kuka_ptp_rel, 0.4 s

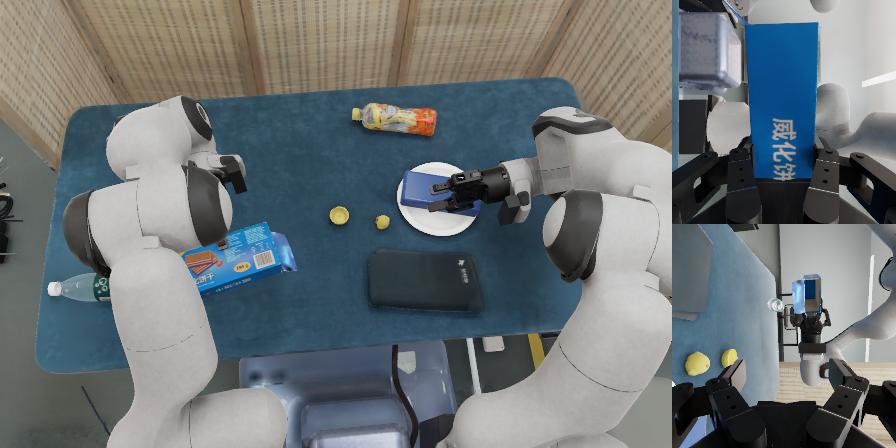R joints -17 35 1 -112 62 81 75, 493 -144 163, -23 97 -11, 0 11 99, 75. L joints 13 44 0 -93 -11 47 37, 351 284 200, -93 -37 1, 1 1 100, 42. Camera -16 55 1151, 41 1 -91, 4 -100 1

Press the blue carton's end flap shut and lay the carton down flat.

R: PTP_REL {A1 2.33, A2 -2.04, A3 2.19, A4 -4.50, A5 2.17, A6 2.31, A7 -1.47}
L: GRIP(2.3)
